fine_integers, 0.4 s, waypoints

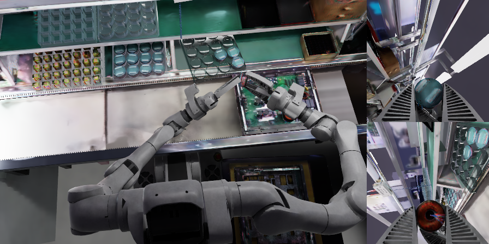R 462 -318 248, 70 71 -10, -17 3 -98, 57. L 469 -275 243, 34 -82 47, -56 22 80, 56. Camera -28 -30 1252, 32 -2 -95, -10 -100 -2
46219,-31792,24754,-15213,7528,-4797,5716,46892,-27477,24319,11143,-305,7564,5609

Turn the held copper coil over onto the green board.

46055,-31647,24673,-15214,7524,-4781,5099,46923,-27447,24348,11205,-255,7523,7672
